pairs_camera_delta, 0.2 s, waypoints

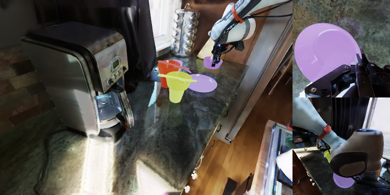R 432 -212 908, 6 61 79, -27 77 -58, 2. Camera 450, 1 -80 -61

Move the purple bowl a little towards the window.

position x=-34 y=-17 z=+28 rotation rx=-0.6 ry=+0.5 rz=-0.2 grip=-2
